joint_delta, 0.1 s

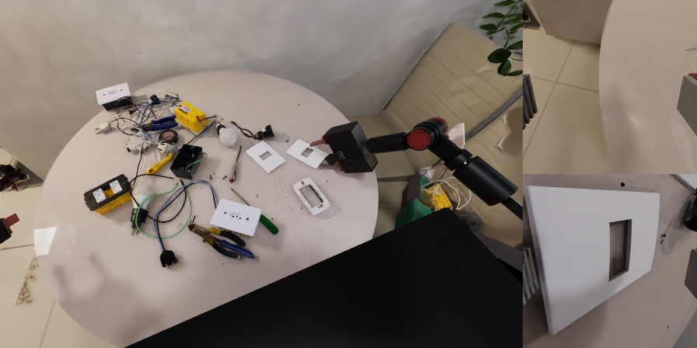R joints 114 -37 -111 -93 69 54 -108, 505 -392 46, 62 36 -70, 61 36 71, 70. L joints -91 -81 96 -132 -3 83 -11, 541 447 131, 76 -1 -65, -1 -100 1, 70. Torso joints 554. Base. Head -22 55. Camera 104 -25 658, 53 -22 -82, -38 -93 0

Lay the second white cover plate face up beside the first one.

R481516505491509492500499 B500500500
